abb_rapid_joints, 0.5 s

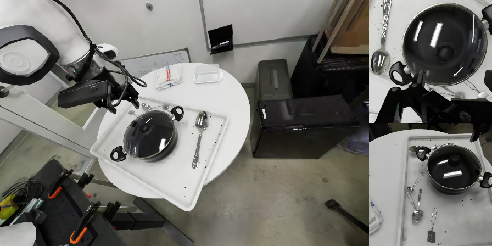R joints -6 13 1 -137 -1 151 -38, 499 -37 278, 0 1 -100, -57 82 1, 88. Camera 391 -463 604, 35 49 -80, 52 -81 -26
MoveAbsJ [-5.9,13.0,1.3,-137.4,-0.6,150.8,-37.7], vmax, fine, tool0;
g_MoveTo 87.6;

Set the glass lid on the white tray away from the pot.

MoveAbsJ [-5.3,20.9,1.1,-136.6,-1.2,158.2,-36.9], vmax, fine, tool0;
g_MoveTo 65.8;
